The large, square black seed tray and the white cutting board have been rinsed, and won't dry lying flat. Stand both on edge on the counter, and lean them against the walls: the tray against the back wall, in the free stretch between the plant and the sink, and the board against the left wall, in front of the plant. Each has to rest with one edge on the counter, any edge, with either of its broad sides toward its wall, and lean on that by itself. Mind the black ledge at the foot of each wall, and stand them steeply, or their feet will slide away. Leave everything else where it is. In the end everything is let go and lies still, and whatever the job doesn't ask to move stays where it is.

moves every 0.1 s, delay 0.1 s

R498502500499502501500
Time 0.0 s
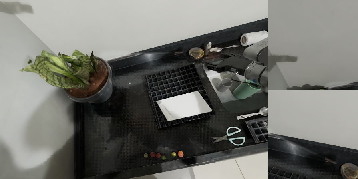C563 R555621332466558574590497544062e574608232 L417530330495578563600503504062e429503242

R496504499497504503500
R489509498495507506500
R486512497493510508500
R483514496492512509494e489504498
R483514497492513510494e492503498
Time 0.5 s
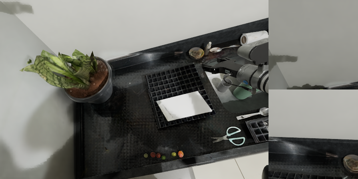C563 R551625331470562573595510531061e569610232 L417530330495578563600503504062e429503242

R486515497492513509493
R486516497491513509500
R481514496492512510495e489502503
R481514496492512510500e494501502
R486515497492512509495
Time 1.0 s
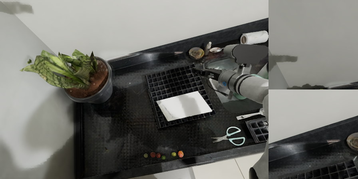C563 R543633329476569569595530504052e562611233 L417530330495578563600503504062e429503242

R486515497491513509500
R482515496491512510494
R480515496491512510500e496499505
R481516496491513510495e501499505
R487515497492512508500
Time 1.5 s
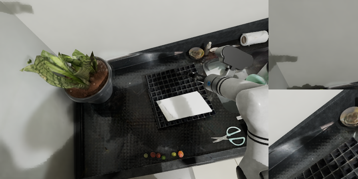C563 R536640327478575562587544477045e557612235 L417530330495578563600503504062e429503242

R486515497491512509495
R482516496491512510500
R482515496491513510495e498498506
R483515496491512510500e500498507
R487514497492511508495
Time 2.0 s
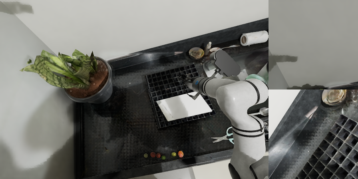C563 R528648324479582554567552447038e553611238 L417530330495578563600503504062e429503242

R487513497493511508500
R488510497495507506500
R491507498496505504500e507498505
R492506499496506504500e510497506
R496505500497505503500
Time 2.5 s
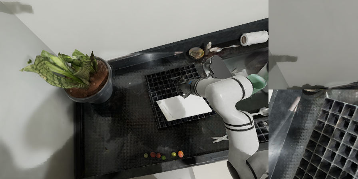C563 R522654323478585548552552432035e552610240 L417530330495578563600503504062e429503242

R496505500497504503500
R495505500497503503500
R494505499497503503500e512497505
R493505499497504504500e516497505
R500503500
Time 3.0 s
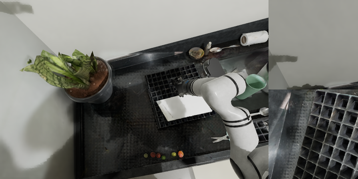C563 R519656322476586544542550425035e554609242 L417530330495578563600503504062e429503242

R503502500
Re505499500
hold
R502501500
hold
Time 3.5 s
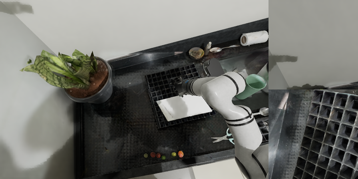C563 R519657322476587544541550424035e557609243 L417530330495578563600503504062e429503242

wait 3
R499502500
R499504500
R499510499
R498514499e515498498
R497514497e519497499
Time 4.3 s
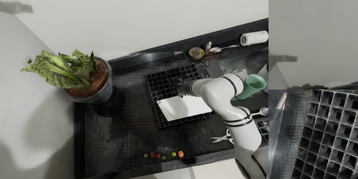C563 R518660322476587544541550424035e558609242 L417530330495578563600503504062e429503242

R502512498
R503507495
R502503491e515498496
R501500489e519496497
R505500490
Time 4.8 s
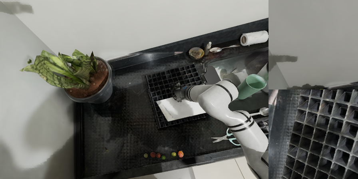C563 R518664319475587543541550423035e564609241 L417530330495578563600503504062e429503242

R504500489
R503500488e515497495
R502500487e518495497
R505499489
R504499489
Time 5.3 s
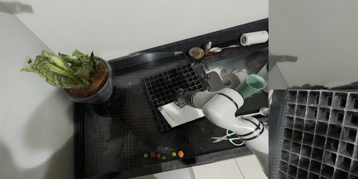C563 R519664314476587544541550424034e571607239 L417530330495578563600503504062e429503242

R503500488
R503501487e513496495
R502501487e514495496
R504498489
R504497490
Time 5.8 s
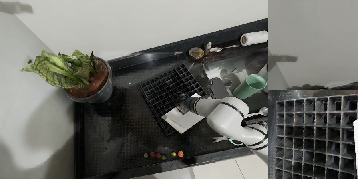C563 R520664307476587544541550424034e576607235 L417530330495578563600503504062e429503242

R503492491
R503487494501500500500
R505485490506501502500
R510487484510503504500e516498456
R515491475514505506500e515493423
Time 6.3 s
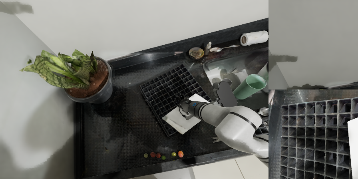C563 R522658303474583549540555427034e578605226 L417530330495578563600503504062e429503242

R520493471517505506500
R522496467516507507500
R524497466516507507500e472458398
R523497465516508508500
R523498464515508508500
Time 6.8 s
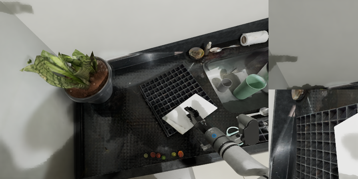C563 R530654289469560574525580446034e578594182 L417530330495578563600503504062e429503242

R521500464516506506500
R519501465516506506500
R514507469514506505500
R509510476512505503500e502510507
R504508485509503503500e509513512
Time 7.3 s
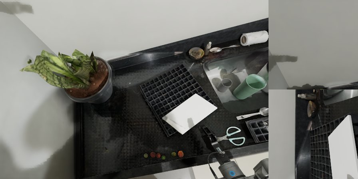C563 R540654273472533590511594469034e571583168 L417530330495578563600503504062e429503242

R504510494505502503500
R500511498503501501500
R498510499502501501500
R498508500e508511513
R499507501502500501500e511511514
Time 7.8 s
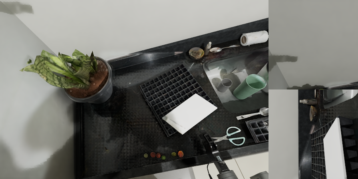C563 R541660269475526593507597475034e572589173 L417530330495578563600503504062e429503242

R501504501
R500504502
R497505502
R498506502
R499504503e504506508
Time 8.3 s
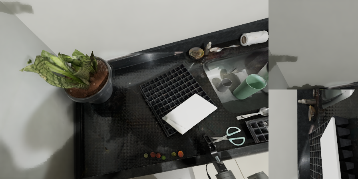C563 R541663269474525593507597476034e574592177 L417530330495578563600503504062e429503242

R499501503e505504506
hold
hold
hold
R500501504501498500500
R500502508501496500500
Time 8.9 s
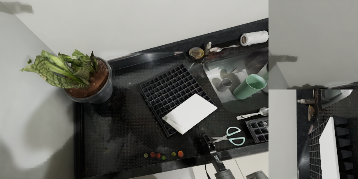C563 R541664270474524593506597477034e575594180 L417530330495578563600503504062e429503242

R500502515501493500500
R500503519501491500500
R500503519501491500500
R499503518501491500500
R498502515500494500500
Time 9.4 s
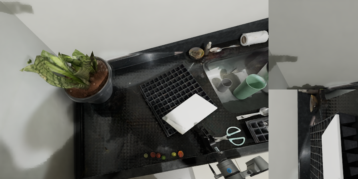C563 R541665276464523590508597479034e581596187 L417530330495578563600503504062e429503242

R497500512
R496499510
R496499511
R496499509
R497499507
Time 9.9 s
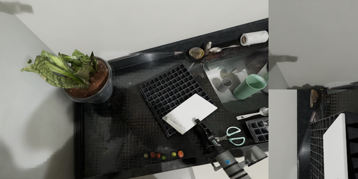C563 R539666282459523588509597479034e584597192 L417530330495578563600503504062e429503242

R499499503501500500492
R500498499501500500492
R501497498500500500484
R501496498500500500488
R500493498500500500485
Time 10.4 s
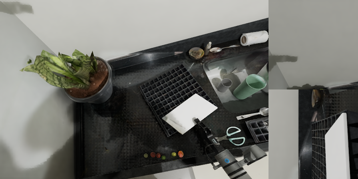C563 R539665283459522588509597480020e584597192 L417530330495578563600503504062e429503242

R500491499500500500490
R500489500500500500488
R500488500500501500493
R501485500500501500494
R501482501500500501494
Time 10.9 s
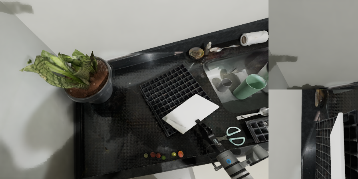C563 R538661283459523588510597479007e586594189 L417530330495578563600503504062e429503242

R501479502500500500494
R501477502
R501485501
R502495500
hold
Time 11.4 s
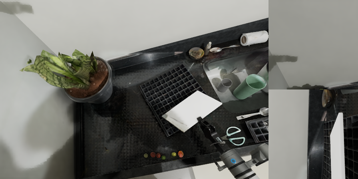C563 R538652283459523588510597479007e589588185 L417530330495578563600503504062e429503242

hold
hold
hold
R500498501
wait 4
R495499500500498500494
R491499499499496499494
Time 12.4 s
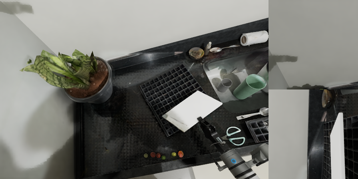C563 R539652283459523588510597479007e589588185 L417530330495578563600503504062e429503242

R479498497498491498494
R469496496497488497494
R464495496497485496494
R463495496496484496494
R472497497497488497494
